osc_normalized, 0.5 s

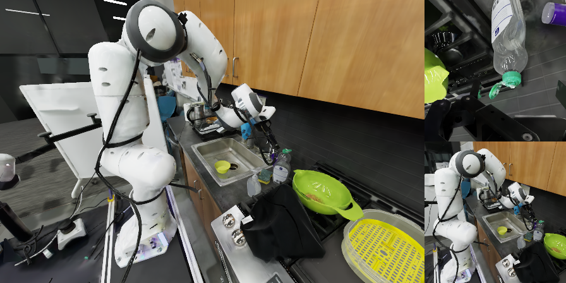R 621 -3 380, 47 -35 -81, 60 80 0, 88. Camera 38 -426 760, 40 78 -47, 88 -48 -4

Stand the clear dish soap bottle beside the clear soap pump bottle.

[0.094, -0.067, -0.188, 0.000, 0.000, 0.000, -1.00]
